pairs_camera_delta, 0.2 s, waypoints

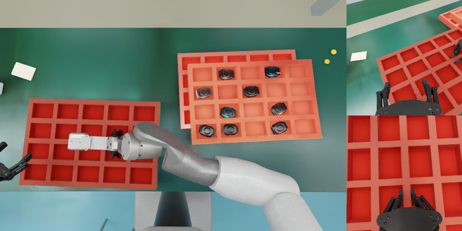R -204 92 637, -53 9 84, 3 -99 12, 17. L -437 100 531, 31 -67 68, 92 38 -5, 72. Camera 735, 0 -11 -99

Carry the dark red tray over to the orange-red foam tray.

R: position x=+3 y=-13 z=-32 rotation rx=+0.7 ry=-0.8 rz=-0.1 grip=-17
